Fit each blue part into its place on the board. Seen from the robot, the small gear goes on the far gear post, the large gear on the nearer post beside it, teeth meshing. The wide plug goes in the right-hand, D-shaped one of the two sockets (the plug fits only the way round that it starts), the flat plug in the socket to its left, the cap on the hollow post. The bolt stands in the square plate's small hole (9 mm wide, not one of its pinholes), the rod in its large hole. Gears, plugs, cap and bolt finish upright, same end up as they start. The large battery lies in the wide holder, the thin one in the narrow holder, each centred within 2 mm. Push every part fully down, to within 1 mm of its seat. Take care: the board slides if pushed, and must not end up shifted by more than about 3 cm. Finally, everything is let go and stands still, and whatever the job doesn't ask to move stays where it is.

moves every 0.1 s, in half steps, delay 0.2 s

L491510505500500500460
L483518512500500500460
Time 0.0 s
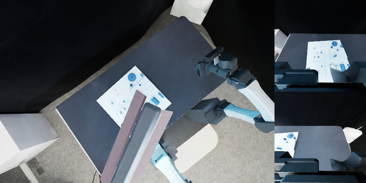C582 R591712321455568559579500561074 L493713242455568558578499562074

L463538524500498500472
L446562534497496498493
L431588542495496496508
L427602547494498495500
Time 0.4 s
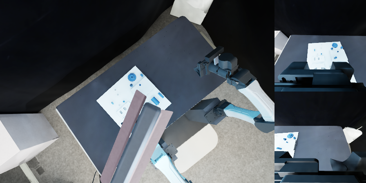C582 R591712321455568559579500561074 L490713244453565559578499563029

L427606547495498496500
L428604550
L430602547497498498500
L431598545
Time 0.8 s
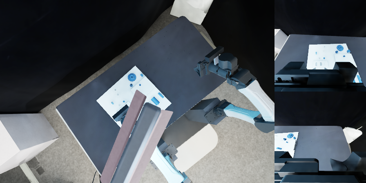C582 R591712321455568559579500561074 L479724251451567556575499566031

L431592545497498500500
L430582547
L429568548
L430558547502498504500
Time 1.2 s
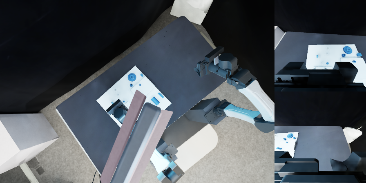C582 R591712321455568559579500561074 L469739257452570553574500567031

L440554534
L453556524
L467558510
L476560501
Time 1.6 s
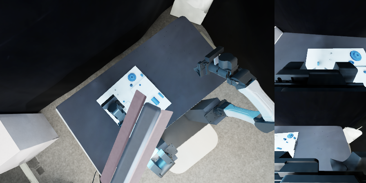C582 R591712321455568559579500561074 L460747264450568553573500568031

L484552498
L491548495
L498546493
L502548491495502493500
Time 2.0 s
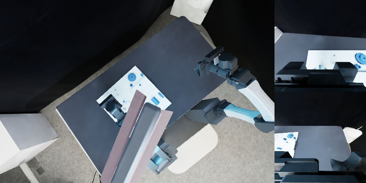C582 R591712321455568559579500561074 L456751265448566554572501569031

L507552488493502492500
L508552486492502491500
L510552485492502491500
L511552486492502491500
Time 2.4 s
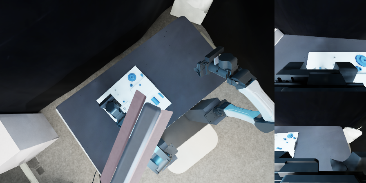C582 R591712321455568559579500561074 L455750266447564555572501569031

L511550486492502491500
L511536489493502492500
L508518493
hold
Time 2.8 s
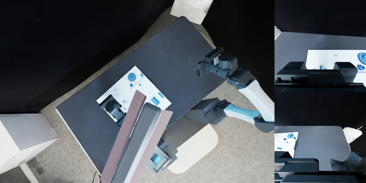C582 R591712321455568559579500561074 L455756265449567553573501569031

hold
hold
L500496500
L500496500
L498496499
L498496499
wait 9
L499504507
L498512516500502500500
L498518516498502499500
L496526518497502498500
L496526515
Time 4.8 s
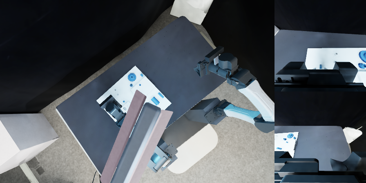C582 R591712321455568559579500561074 L456758264450569553573500568031

L496522515
L497516513498502499500
L496514515
L494512513
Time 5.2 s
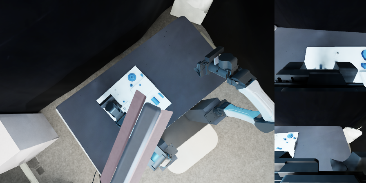C582 R591712321455568559579500561074 L456761264451570552573500568031

L496508515
L496506515
L496504515
L496504515
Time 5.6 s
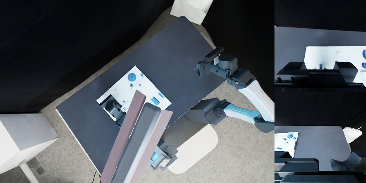C582 R591712321455568559579500561074 L456762264452571551573500568031

L497504510
L499502507
L501500506
L501498506
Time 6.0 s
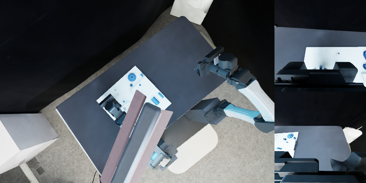C582 R591712321455568559579500561074 L455762265452571551573500568031

L501498506
L502500504
hold
hold
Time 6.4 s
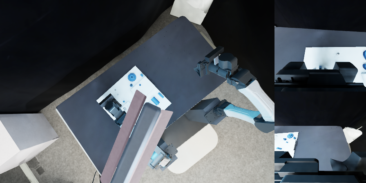C582 R591712321455568559579500561074 L455762266452571552573500568031

hold
hold
L497500500500500500469
L497500500500500500469
L497498500500500500482
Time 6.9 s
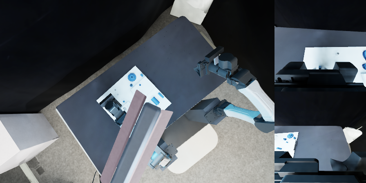C582 R591712321455568559579500561074 L455762266452571552574500568024

L497498500500500500493
L498498499500500500493
L498498499500500500493
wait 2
L500486500
L500472500
L504452495
L511438486
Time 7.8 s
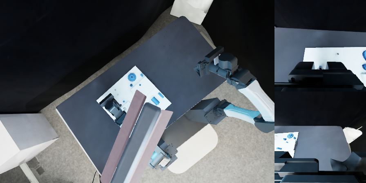C582 R591712321455568559579500561074 L455762267452570552574500568007

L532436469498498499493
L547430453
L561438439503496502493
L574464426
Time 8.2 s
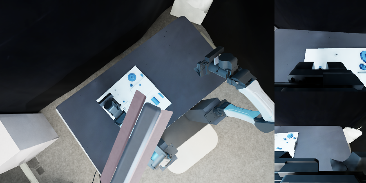C582 R591712321455568559579500561074 L455757266452571552574500568007

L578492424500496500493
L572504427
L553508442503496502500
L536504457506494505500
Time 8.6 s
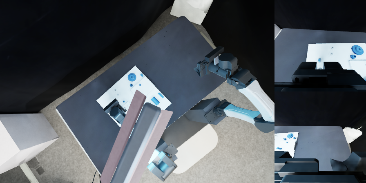C582 R591712321455568559579500561074 L465752256452571552574500568000

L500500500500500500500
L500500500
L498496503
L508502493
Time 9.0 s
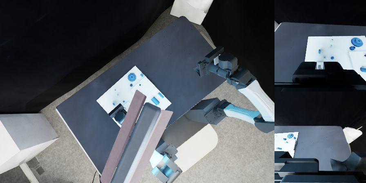C582 R591712321455568559579500561074 L470755251453572551574500568000

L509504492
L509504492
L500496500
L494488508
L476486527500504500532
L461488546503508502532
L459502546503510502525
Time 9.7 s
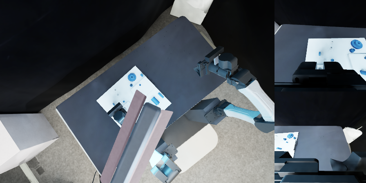C582 R591712321455568559579500561074 L469753253452571552574500567003

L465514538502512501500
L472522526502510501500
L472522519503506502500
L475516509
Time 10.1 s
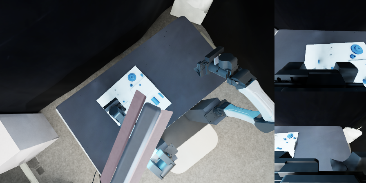C582 R591712321455568559579500561074 L463754260455570555577500564032

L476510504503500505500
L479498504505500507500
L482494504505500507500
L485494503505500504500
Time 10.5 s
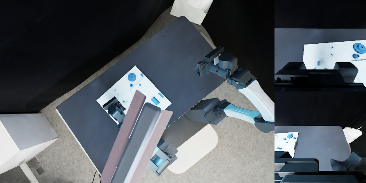C582 R591712321455568559579500561074 L462758261457571556579500562032

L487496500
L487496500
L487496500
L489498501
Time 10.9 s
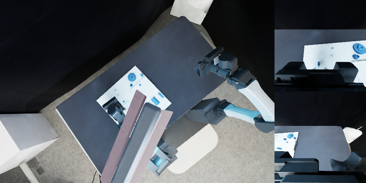C582 R591712321455568559579500561074 L461757262457570557579500561032

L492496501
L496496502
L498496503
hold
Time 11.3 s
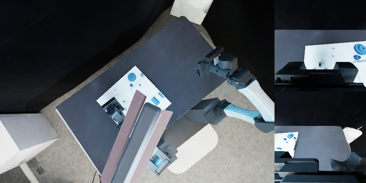C582 R591712321455568559579500561074 L460758261456569557579500562032

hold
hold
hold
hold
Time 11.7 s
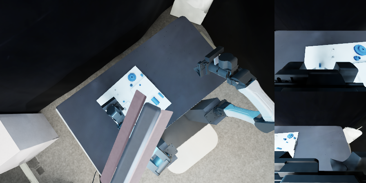C582 R591712321455568559579500561074 L459757262455569557579500562032

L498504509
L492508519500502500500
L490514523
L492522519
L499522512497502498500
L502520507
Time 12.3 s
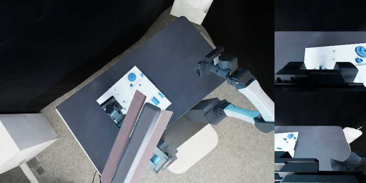C582 R591712321455568559579500561074 L457758264455569557579500562032

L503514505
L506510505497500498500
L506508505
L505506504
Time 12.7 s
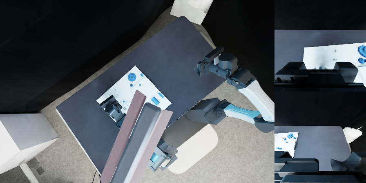C582 R591712321455568559579500561074 L457761264456570557579500562032

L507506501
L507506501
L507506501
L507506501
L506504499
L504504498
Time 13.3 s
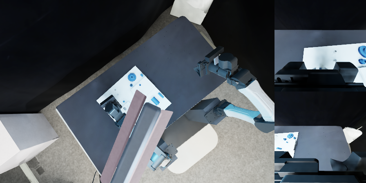C582 R591712321455568559579500561074 L456762265456570557579500561032

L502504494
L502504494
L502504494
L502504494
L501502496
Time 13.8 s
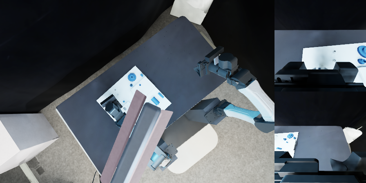C582 R591712321455568559579500561074 L457762266457570557579500561032

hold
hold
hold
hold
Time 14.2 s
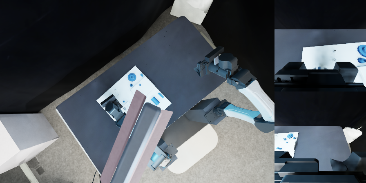C582 R591712321455568559579500561074 L457762265457571556579499561032

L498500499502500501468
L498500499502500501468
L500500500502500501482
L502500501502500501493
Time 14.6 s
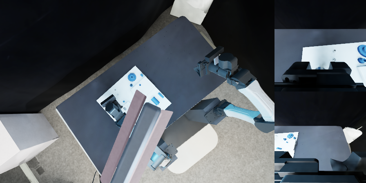C582 R591712321455568559579500561074 L457762265457571556579499561012

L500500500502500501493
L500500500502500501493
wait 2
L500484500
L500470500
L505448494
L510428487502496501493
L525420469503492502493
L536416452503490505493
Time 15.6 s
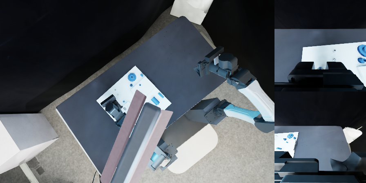C582 R591712321455568559579500561074 L458762265458571556579499561007

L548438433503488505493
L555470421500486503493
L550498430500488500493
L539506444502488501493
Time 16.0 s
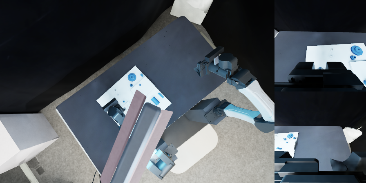C582 R591712321455568559579500561074 L463752258454569556577500564007

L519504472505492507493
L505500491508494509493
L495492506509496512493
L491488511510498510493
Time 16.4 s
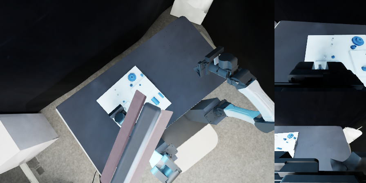C582 R591712321455568559579500561074 L471758249454572551574499567007

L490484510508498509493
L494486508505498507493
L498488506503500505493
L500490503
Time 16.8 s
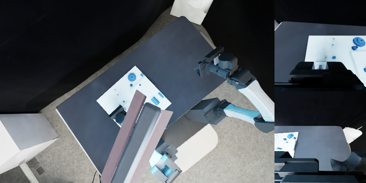C582 R591712321455568559579500561074 L471758249451570552573499569007

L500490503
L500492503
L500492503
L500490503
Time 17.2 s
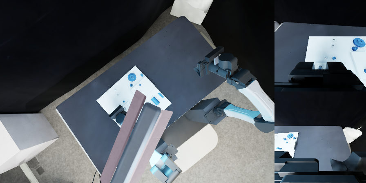C582 R591712321455568559579500561074 L470758250451569553573500569007

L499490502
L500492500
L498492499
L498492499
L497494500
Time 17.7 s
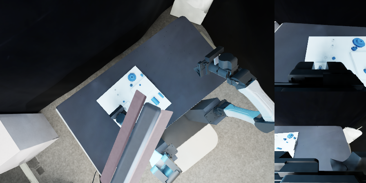C582 R591712321455568559579500561074 L471758250450569553573500569007

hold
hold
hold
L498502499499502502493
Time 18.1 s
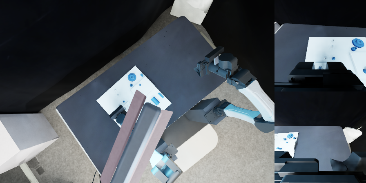C582 R591712321455568559579500561074 L470757250450568553573500569007

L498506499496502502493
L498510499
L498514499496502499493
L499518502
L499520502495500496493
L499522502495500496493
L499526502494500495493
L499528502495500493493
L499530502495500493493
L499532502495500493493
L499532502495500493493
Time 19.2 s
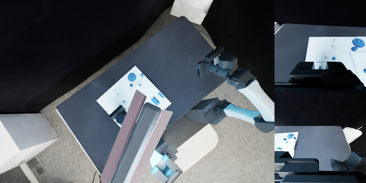C582 R591712321455568559579500561074 L470757250450568553573501568007

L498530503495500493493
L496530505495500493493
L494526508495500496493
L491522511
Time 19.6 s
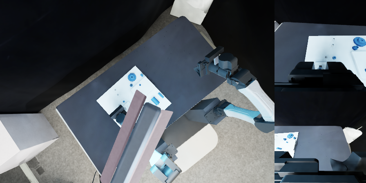C582 R591712321455568559579500561074 L471759249451570552573501568007

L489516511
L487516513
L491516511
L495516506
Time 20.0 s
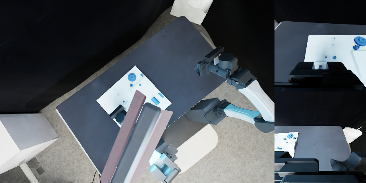C582 R591712321455568559579500561074 L470760250451570552573501568007

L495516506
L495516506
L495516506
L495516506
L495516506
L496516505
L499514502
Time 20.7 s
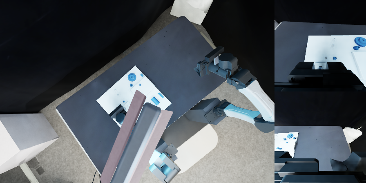C582 R591712321455568559579500561074 L470760250451570552573501568007

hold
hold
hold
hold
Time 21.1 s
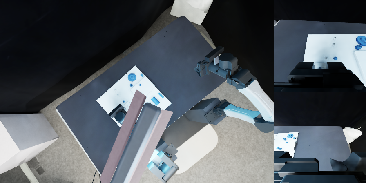C582 R591712321455568559579500561074 L470762250452571551573501568007

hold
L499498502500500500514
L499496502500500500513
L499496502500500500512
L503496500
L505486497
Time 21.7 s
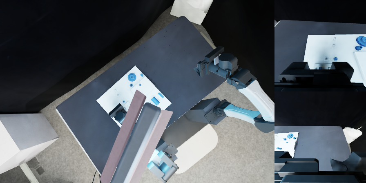C582 R591712321455568559579500561074 L469762251451571551573501569021

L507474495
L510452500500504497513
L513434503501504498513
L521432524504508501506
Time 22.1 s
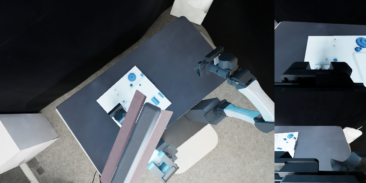C582 R591712321455568559579500561074 L468760252451571551573501569022

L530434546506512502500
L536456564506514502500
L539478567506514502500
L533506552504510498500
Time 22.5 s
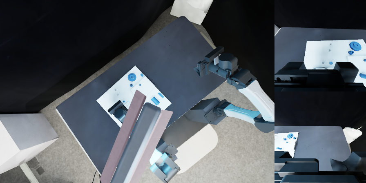C582 R591712321455568559579500561074 L469752258452569555576501565032

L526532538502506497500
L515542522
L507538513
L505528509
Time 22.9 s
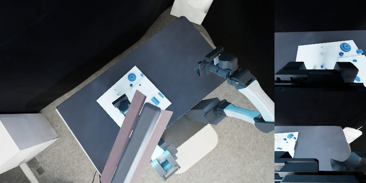C582 R591712321455568559579500561074 L475752267456568559580501559032

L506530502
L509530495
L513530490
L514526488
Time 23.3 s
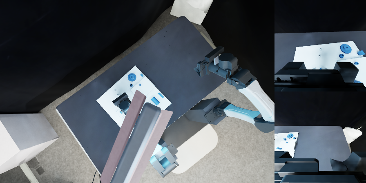C582 R591712321455568559579500561074 L474754270454565560580501560032

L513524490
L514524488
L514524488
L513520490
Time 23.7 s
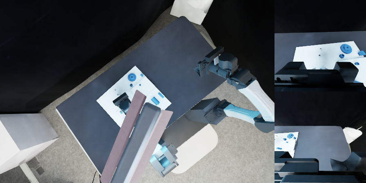C582 R591712321455568559579500561074 L474755270454565560580501560032

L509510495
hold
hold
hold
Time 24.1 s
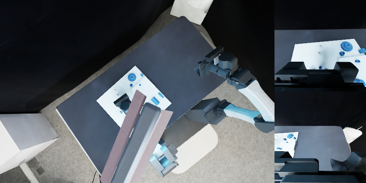C582 R591712321455568559579500561074 L476758268455567559580500560032

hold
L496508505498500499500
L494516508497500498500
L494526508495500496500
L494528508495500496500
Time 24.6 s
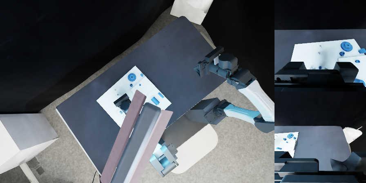C582 R591712321455568559579500561074 L476759268455567559580500560032

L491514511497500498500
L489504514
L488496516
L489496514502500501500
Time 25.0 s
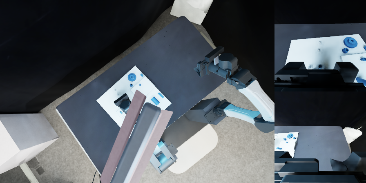C582 R591712321455568559579500561074 L476765267458571556580500560032

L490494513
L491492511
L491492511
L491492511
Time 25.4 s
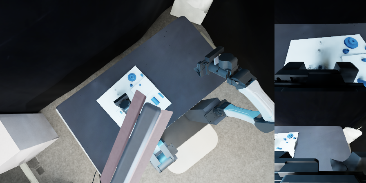C582 R591712321455568559579500561074 L476765268457571556580500561032

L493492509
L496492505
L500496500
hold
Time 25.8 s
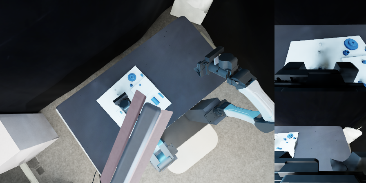C582 R591712321455568559579500561074 L475764269457570557580500561032

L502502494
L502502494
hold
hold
